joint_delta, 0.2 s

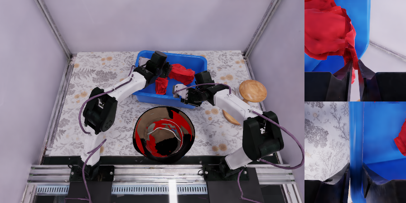R joints 20 88 58 -30 -20 -61, 332 -154 115, 35 47 -81, 94 -15 32, 20. L joints -37 121 100 -15 -11 -101, 488 -60 191, 76 -30 -58, 54 -20 82, 9. Camera -186 16 976, 51 1 -86, 0 -100 -2

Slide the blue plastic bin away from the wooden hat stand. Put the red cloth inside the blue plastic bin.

R500500500500500500480 L512570574339550508491
